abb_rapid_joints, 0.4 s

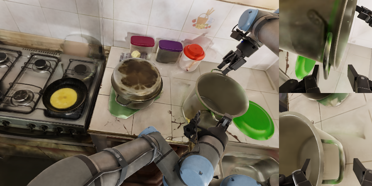R joints -114 -111 -83 -99 117 -86, 483 -608 208, -14 55 -82, 80 -43 -42, 70. L joints -158 -135 -87 23 98 -105, 234 -462 212, 47 -82 -32, 33 -17 93, 47. Camera 80 3 751, 52 -26 -81, -27 -95 13
T_ROB_R: MoveAbsJ [-113.5,-110.9,-83.2,-98.9,117.0,-86.1], vmax, fine, tool0;
T_ROB_R: g_MoveTo 69.9;
T_ROB_L: MoveAbsJ [-158.0,-135.1,-87.5,23.4,97.7,-104.8], vmax, fine, tool0;
T_ROB_L: g_MoveTo 47.4;

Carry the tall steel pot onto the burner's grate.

T_ROB_R: MoveAbsJ [-113.1,-110.6,-84.5,-97.8,117.2,-85.8], vmax, fine, tool0;
T_ROB_R: g_MoveTo 70.2;
T_ROB_L: MoveAbsJ [-157.8,-136.0,-86.1,22.8,97.5,-104.7], vmax, fine, tool0;
T_ROB_L: g_MoveTo 47.8;
